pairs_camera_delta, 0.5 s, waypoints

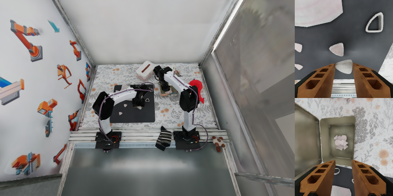R 161 -91 982, 28 27 92, 10 95 -31, 34. L -69 69 989, 2 48 88, 100 0 -2, 37. Camera 954, -2 -48 -88

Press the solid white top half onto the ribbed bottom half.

R: position x=+0 y=+0 z=+0 grip=-1 | L: position x=+20 y=+56 z=-3 rotation rx=-0.3 ry=-1.2 rz=-2.1 grip=-6
